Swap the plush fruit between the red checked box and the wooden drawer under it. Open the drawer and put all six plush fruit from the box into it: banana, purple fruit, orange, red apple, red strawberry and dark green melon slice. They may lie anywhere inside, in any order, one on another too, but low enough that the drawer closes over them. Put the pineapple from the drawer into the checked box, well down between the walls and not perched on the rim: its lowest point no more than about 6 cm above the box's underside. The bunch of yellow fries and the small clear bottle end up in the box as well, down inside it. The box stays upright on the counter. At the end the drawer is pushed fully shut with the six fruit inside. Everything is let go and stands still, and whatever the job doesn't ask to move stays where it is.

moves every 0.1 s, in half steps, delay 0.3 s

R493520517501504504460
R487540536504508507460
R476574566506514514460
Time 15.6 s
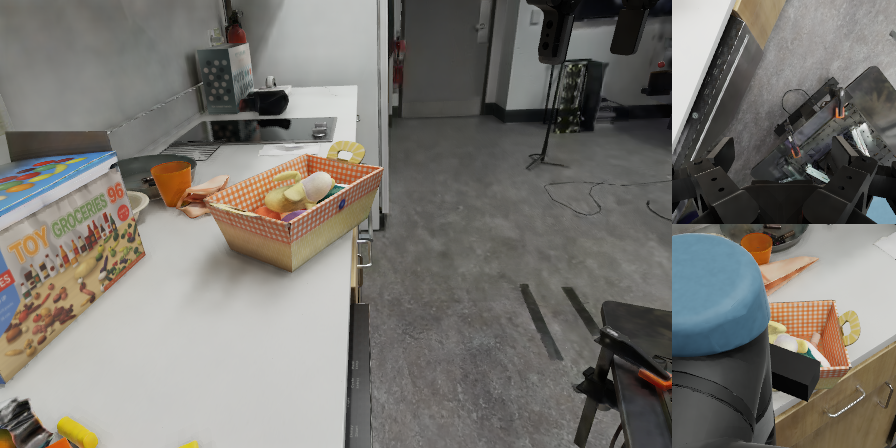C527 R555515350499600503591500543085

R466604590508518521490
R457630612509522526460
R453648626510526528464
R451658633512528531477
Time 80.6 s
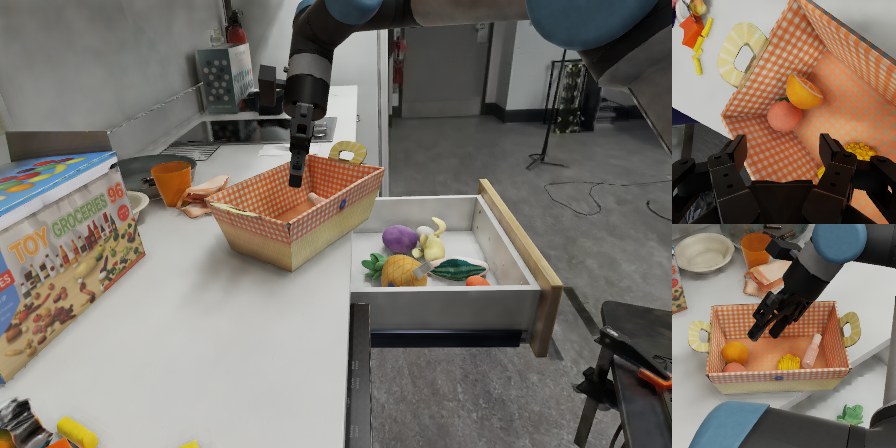C527 R479565409487577438484560578064

R492564443
R496544459500500500487
R498528472500500500487
R498516485509496505487
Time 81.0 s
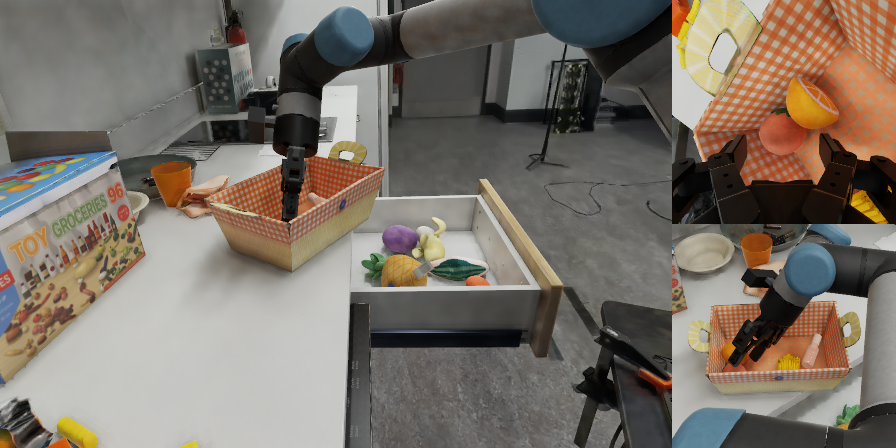C527 R477578399490578438482560578064

R497510495518490510490
R498506499521488513495
R497504503525486514500
R499502502520490510500
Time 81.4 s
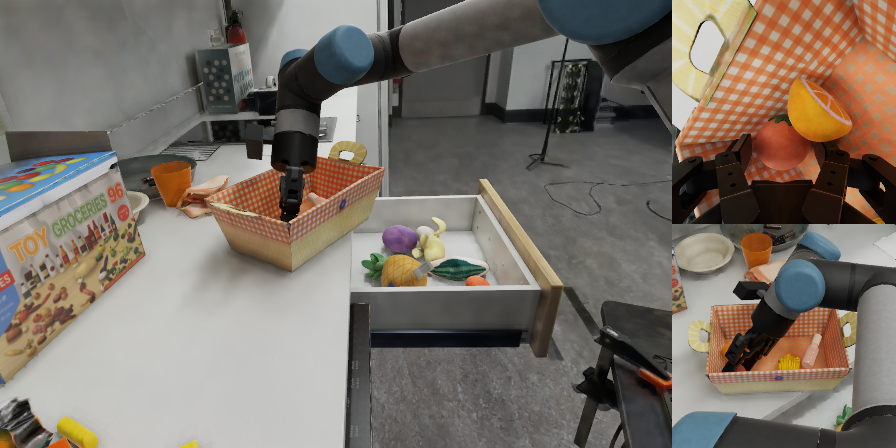C527 R476582396490578439481559578053

R499500502515492507500
R500500500509496505460
R502500499504498501460
R502498499502498501460
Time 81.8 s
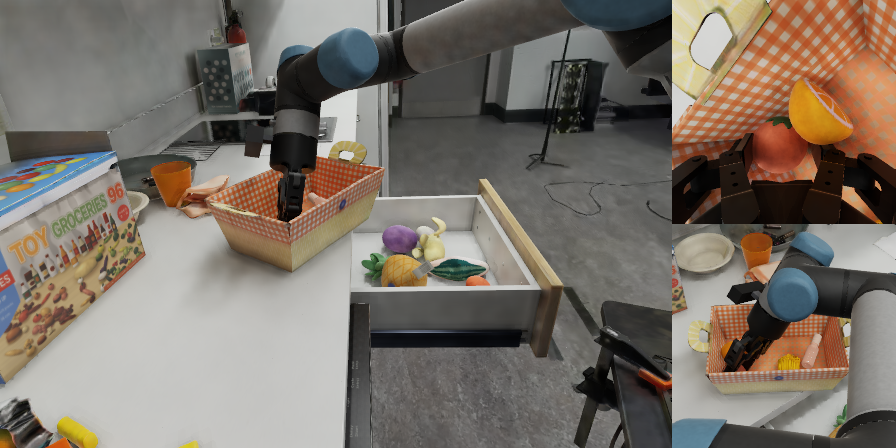C527 R476583396489583445474551582051

hold
R502498499502500501460
R502500501500500500462
R502500501500500500462
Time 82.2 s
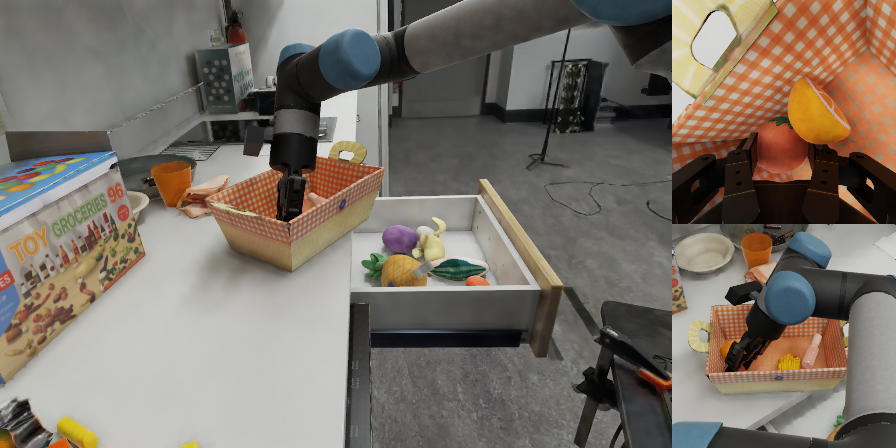C527 R476583396489584447472549583040

R502500501500500500462
hold
R504478514
R508454530
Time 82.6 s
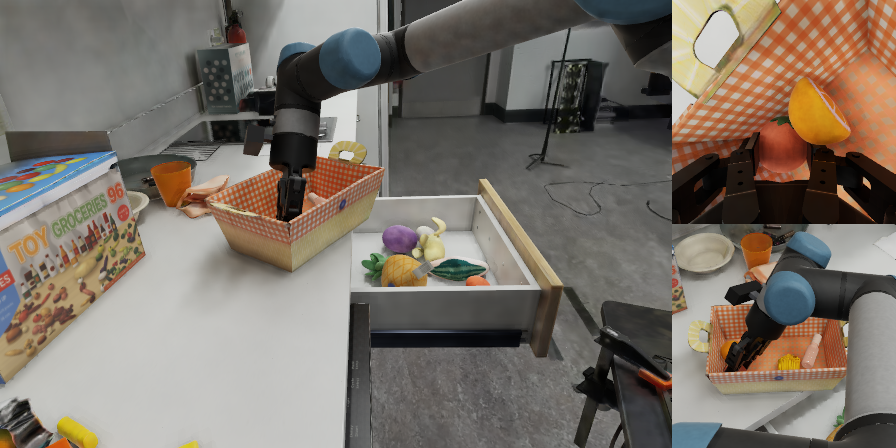C527 R476583396489584447472548583038

R511418552
R513386573
R519362587
R525350596
R568374586509502497490
